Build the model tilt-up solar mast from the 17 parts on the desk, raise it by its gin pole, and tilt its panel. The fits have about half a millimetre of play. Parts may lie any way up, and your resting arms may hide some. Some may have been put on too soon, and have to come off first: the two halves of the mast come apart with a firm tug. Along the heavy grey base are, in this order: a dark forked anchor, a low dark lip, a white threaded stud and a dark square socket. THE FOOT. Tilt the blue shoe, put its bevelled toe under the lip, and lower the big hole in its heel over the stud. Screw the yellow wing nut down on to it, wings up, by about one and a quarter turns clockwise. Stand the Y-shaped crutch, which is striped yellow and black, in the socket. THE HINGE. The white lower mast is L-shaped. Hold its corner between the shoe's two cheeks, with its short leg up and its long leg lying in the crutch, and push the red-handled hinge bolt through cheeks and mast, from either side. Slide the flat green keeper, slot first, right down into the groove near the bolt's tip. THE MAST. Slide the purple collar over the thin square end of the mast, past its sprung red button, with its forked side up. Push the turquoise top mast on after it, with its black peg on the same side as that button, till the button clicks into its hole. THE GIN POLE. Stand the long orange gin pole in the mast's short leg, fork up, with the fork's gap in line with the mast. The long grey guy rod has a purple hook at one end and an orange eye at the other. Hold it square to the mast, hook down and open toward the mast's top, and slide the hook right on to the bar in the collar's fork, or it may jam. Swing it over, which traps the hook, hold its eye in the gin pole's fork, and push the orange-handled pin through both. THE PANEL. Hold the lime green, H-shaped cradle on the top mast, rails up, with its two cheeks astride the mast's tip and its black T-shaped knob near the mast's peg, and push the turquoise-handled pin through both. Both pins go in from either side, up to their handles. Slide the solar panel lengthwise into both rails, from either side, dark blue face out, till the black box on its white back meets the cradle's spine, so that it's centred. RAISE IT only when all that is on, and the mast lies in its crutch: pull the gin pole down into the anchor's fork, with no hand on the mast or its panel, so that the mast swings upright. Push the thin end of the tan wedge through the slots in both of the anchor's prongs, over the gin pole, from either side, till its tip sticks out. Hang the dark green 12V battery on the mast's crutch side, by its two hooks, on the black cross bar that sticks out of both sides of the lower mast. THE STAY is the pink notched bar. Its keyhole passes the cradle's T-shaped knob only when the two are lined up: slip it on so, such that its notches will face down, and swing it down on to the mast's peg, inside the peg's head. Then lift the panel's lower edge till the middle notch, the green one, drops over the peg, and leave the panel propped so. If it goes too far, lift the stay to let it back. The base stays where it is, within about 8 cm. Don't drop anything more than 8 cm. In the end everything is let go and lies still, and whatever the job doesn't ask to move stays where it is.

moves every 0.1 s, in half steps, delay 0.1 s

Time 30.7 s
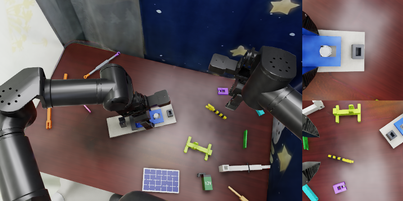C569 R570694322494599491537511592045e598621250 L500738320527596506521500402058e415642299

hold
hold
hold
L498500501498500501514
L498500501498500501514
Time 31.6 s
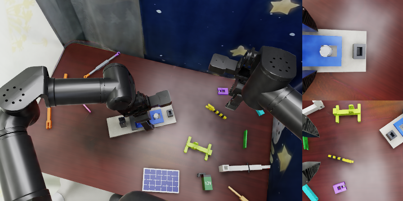C569 R570694322494599491537511592045e598621250 L500738320525597505521500402070e417642300

hold
hold
L500480500
L500460500
L498432509501494502478
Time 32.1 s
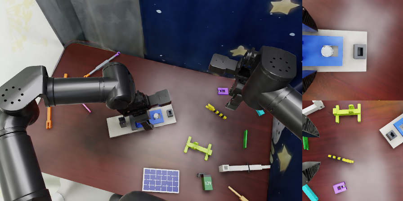C569 R570694322494599491537511592045e598621250 L499736320525597505522499402070e417640300

L492418515499486504478
L473410543496472509482
L453412561494462514492
L437454583494456516500
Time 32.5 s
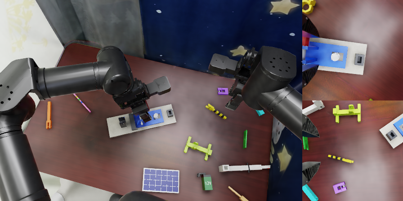C569 R570694322494599491537511592045e598621250 L495720324518598504536497407050e418633299

L424500591492454517500
L427540577489454518500
L440554565490458517500
L459552539493470512500
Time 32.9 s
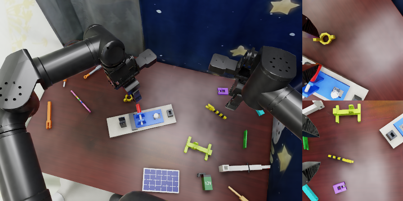C569 R570694322494599491537511592045e598621250 L481720340506600502564497424049e423629300

L475542520495480510500
L492522507497490505500
L498508501e508494500
hold
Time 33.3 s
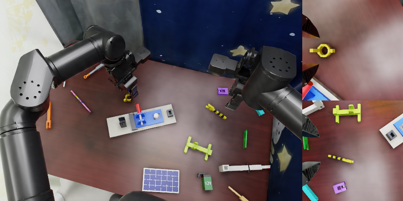C569 R570694322494599491537511592045e598621250 L477727344501600499574499432049e428632302

hold
hold
hold
L503522497
L504542499
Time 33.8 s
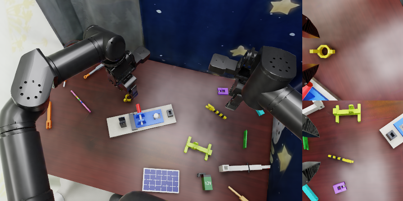C569 R570694322494599491537511592045e598621250 L477727345500600499574499433049e429632302

L501556496
L499558496
L499546496
L499532496
